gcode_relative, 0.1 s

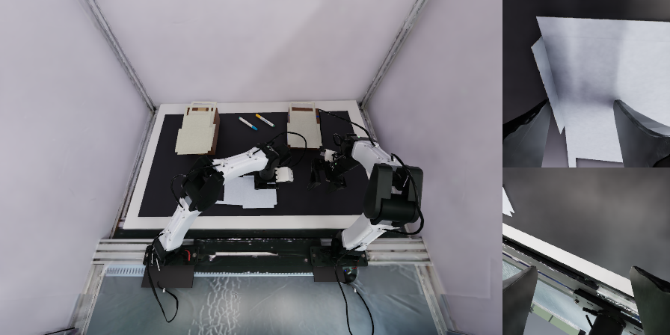R 246 -261 75, -3 47 -88, 4 -88 -47, 89. L 304 -20 20, 11 -1 -99, -99 -1 -11, 58. Camera -101 -15 855, 49 3 -87, 1 -100 -3

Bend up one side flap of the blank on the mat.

T1 G91 G1 X0.0 Y0.0 Z0.0 A0.0 B0.0 C0.0 S89.7
T2 G91 G1 X1.7 Y0.0 Z14.7 A-0.2 B1.1 C-0.4 S67.6
